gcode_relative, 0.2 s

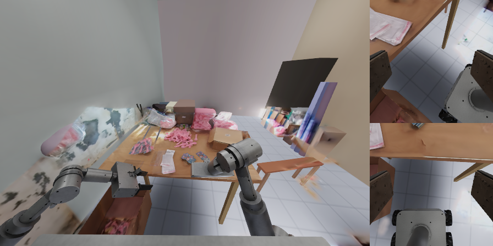R 407 -103 207, 52 0 -86, 0 -100 0, 78. L 408 190 148, 39 -59 -71, -83 -56 1, 78. Base. Head 0 26. Camera 70 0 660, 89 0 -46, 0 -100 1

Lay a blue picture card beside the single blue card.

M100 (base) 9.7 -0.2 0.0
